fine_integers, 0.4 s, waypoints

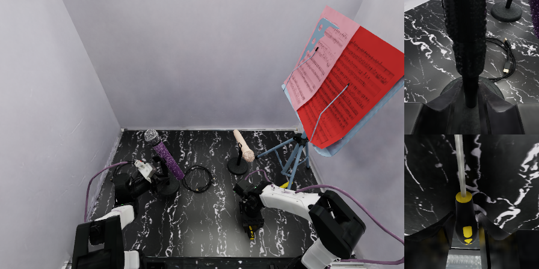R 161 -132 17, -5 1 -100, 6 -100 -2, 27. L 334 234 141, 67 -74 -9, -74 -67 3, 17. Camera -108 71 885, 69 0 -73, 0 -100 0
16096,-13153,1679,-31247,-1008,743,2651,33353,23377,14090,18207,-7807,16392,1676

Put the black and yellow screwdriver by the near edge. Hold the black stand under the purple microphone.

15733,-13086,2329,-31382,-762,862,4594,29084,21258,8696,15920,-9518,14450,0
